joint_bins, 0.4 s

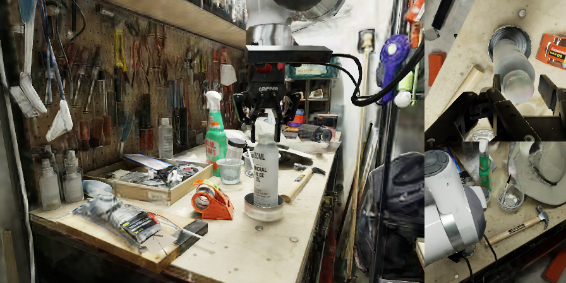R joints -6 -12 1 -135 -1 126 53, 474 -47 167, 0 0 -100, 86 51 0, 48. Camera 313 492 264, 46 -87 -18, -88 -47 -2

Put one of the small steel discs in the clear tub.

128 122 129 136 127 113 129 157
